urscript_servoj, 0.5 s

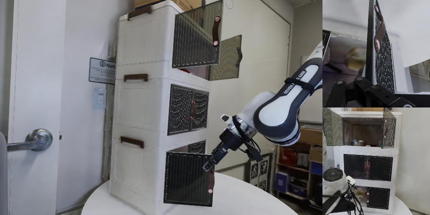R joints -56 39 48 -138 -24 189 -32, 596 47 217, 49 36 -79, -58 81 1, 88. Camera 154 571 440, 82 -57 -2, -57 -82 6
servoj([-0.9803, 0.6722, 0.8436, -2.4144, -0.4148, 3.2924, -0.5535])
rq_move(1)

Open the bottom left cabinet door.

servoj([-0.7637, 0.4653, 0.7900, -2.6508, -0.2290, 3.4922, -0.4597])
rq_move(2)
